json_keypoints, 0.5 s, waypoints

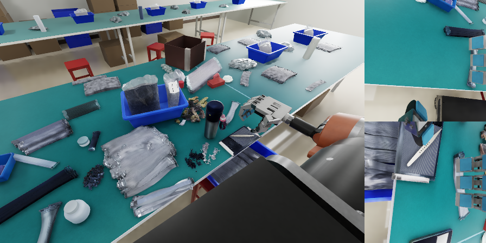R 420 -636 82, 13 -6 -99, -90 42 -15, 60, tips -100 -57 141, -112 -131 143, -86 -148 140, -59 -164 137. L 289 569 191, 30 18 -94, 68 -73 7, 102, tips -103 47 144, -132 167 143, -104 185 141, -73 196 139. Base. Head -32 44. Camera 119 -31 655, 61 -38 -69, -53 -85 1
{"right": {"points": [403.8, -628.7, 201.2, 455.5, -652.3, 88.3, 384.1, -618.9, 76.7], "thumb": [-100.1, -57.1, 140.9], "index": [-112.4, -130.7, 142.7], "middle": [-86.2, -148.0, 139.7], "ring": [-59.4, -164.5, 136.8]}, "left": {"points": [253.8, 547.4, 304.0, 331.0, 524.8, 196.0, 247.4, 613.6, 186.9], "thumb": [-102.6, 46.6, 144.4], "index": [-132.0, 166.8, 142.9], "middle": [-104.3, 184.6, 141.2], "ring": [-72.8, 195.7, 138.9]}, "base": [0.0, 0.0, 0.000], "head": [-0.558, 0.768]}

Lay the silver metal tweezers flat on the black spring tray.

{"right": {"points": [403.8, -629.0, 224.4, 472.3, -661.2, 113.8, 365.2, -611.1, 97.3], "thumb": [-101.0, -47.5, 145.3], "index": [-133.4, -160.2, 144.1], "middle": [-106.2, -178.2, 141.3], "ring": [-78.3, -195.5, 138.8]}, "left": {"points": [253.9, 547.3, 304.2, 330.9, 524.7, 196.1, 247.4, 613.4, 187.1], "thumb": [-102.4, 47.3, 144.1], "index": [-132.0, 166.7, 142.9], "ring": [-72.7, 195.5, 138.9]}}
